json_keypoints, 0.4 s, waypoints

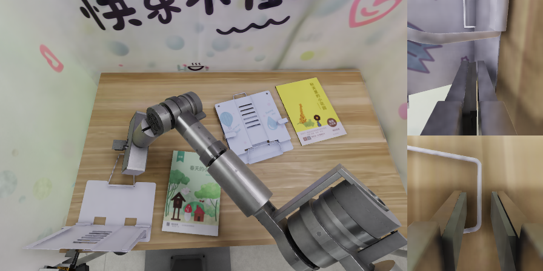R 506 153 16, 3 46 -89, 100 -7 0, 14. L 272 267 14, 95 -7 -31, -31 2 -95, 0. Camera 331 -49 640, 35 -5 -94, -4 -100 4
{"right": {"points": [502.4, 98.3, 122.9, 489.2, 154.2, 16.2, 523.6, 151.7, 16.2]}, "left": {"points": [158.1, 275.5, 50.9, 268.8, 266.8, 4.3, 274.9, 266.4, 23.3]}}

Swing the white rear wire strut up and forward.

{"right": {"points": [502.7, 98.4, 122.8, 492.6, 154.4, 16.2, 520.9, 152.2, 16.2]}}
